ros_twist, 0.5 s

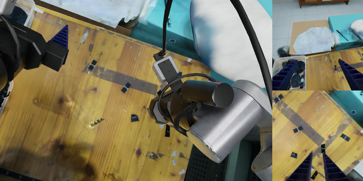R 396 -78 46, 20 21 -96, 70 -71 -1, 27. L 432 216 237, 79 -13 -60, -15 -99 1, 103. Camera 281 89 704, 17 -15 -97, 28 -94 19

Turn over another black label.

right_twist: {linear: {x: 0.023, y: -0.009, z: -0.011}, angular: {x: -0.20, y: 0.20, z: 0.07}}
right_gripper: {position: 0.029}
left_twist: {linear: {x: 0.000, y: 0.000, z: 0.000}, angular: {x: 0.00, y: 0.00, z: 0.00}}
left_gripper: {position: 0.103}
